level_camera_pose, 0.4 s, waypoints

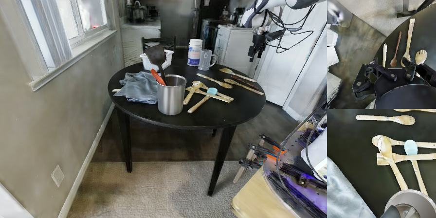R 625 299 1071, 15 99 2, -82 14 -56, 88. Camera 456, 1 55 83, 100 -2 0
R656575518515599502418514444088

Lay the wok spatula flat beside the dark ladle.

R656575518516599502418514444088
